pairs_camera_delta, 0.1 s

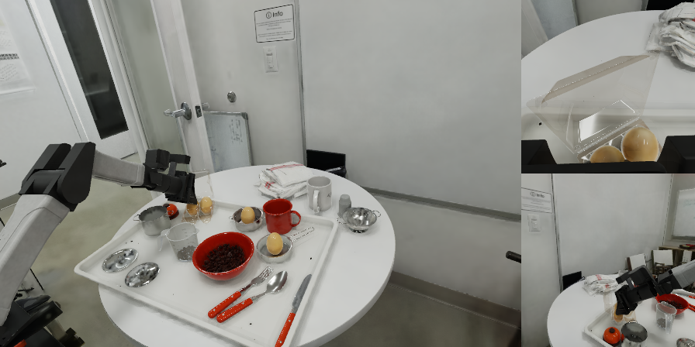R -245 97 1005, 40 18 90, 90 8 -42, 34. Camera 560, -12 -89 -43

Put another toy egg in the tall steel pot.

position x=-1 y=-12 z=-3 rotation rx=+1.0 ry=-0.1 rz=+0.0 grip=-11
